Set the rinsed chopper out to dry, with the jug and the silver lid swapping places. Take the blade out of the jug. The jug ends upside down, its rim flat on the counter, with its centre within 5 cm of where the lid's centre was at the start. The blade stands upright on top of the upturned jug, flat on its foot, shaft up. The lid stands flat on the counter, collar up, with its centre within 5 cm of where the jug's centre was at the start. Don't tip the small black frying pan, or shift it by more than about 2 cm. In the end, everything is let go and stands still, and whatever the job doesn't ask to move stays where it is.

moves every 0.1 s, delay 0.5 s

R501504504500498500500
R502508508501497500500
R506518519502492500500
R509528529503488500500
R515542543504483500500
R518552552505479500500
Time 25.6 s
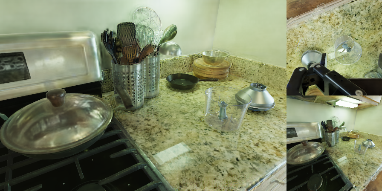C527 R592501342489599509402491483088e653436229

R519559559505476500500
R519563561505474499500
R518564563505474499500
R517564564506473498500
R517564566506473499500
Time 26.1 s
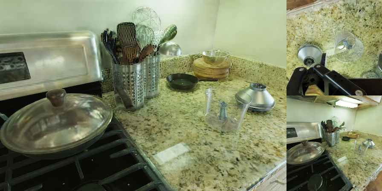C527 R594509351487599511405490472088e652433234

R515562568506473499500
R515560570505474500500
R515560571506474499500
R513558565506477498500
R512556560505480498500
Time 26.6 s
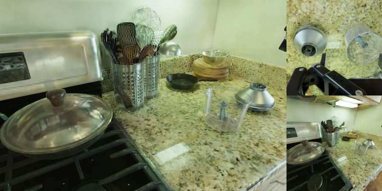C527 R602532372482597514418493443088e647426257

R508549547504485498500
R506544538504488498500
R504534527503493499500
R503526518502496499500
R501517513502498500500
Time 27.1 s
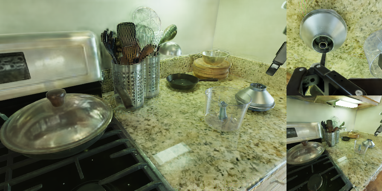C527 R608554392476596514439496421088e634427284

R500510510
R500504509
R500500508
R501498507
R501497507
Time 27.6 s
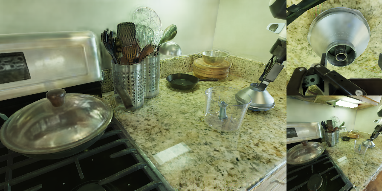C527 R610569401477597513448499415088e623434301

R501498506
R500498506
R500498505
R500499503
hold
hold
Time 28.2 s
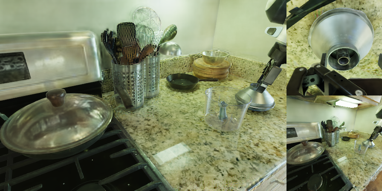C527 R610571402477597513448499414088e622435303

hold
hold
hold
hold
R501501502
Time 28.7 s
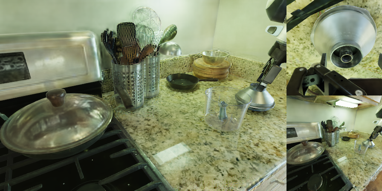C527 R610571403476596514449500414088e623435303

R502502505
R503503506
R504503507
R503503505
R501502503
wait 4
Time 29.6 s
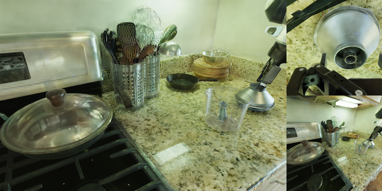C527 R611572405477596515448501414088e622436304

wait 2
R499499499499499501460
R499499499499499500460
R500499499500500500460
R500500499500500500460
R500500499500500500460
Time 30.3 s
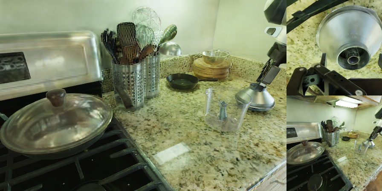C527 R611572406477596515449501414088e622437305

R500500499500500500460
R500500499500500500460
R500500499500500500460
hold
hold
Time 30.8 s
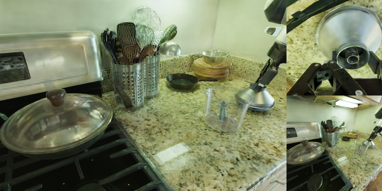C527 R611572406476596514449500414056e622436305

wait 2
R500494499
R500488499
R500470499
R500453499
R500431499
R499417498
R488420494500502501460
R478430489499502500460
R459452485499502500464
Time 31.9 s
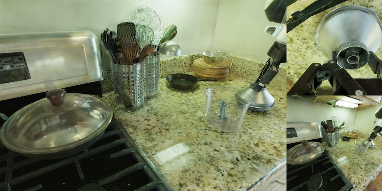C527 R611570406477596514450500413056e623436304

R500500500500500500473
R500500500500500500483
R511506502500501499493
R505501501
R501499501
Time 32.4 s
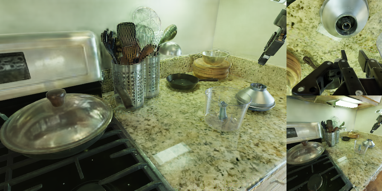C527 R607545406475596515451500413021e630429292

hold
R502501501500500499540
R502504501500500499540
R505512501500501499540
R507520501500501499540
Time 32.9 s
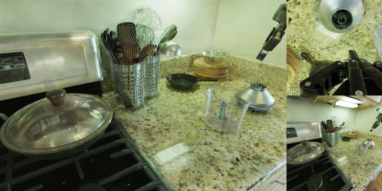C527 R606543405474596514451500413000e631429290

R510531501500501499540
R512538502501502499540
R514543502501502498540
R514544502501502498537
R511542502501502498527
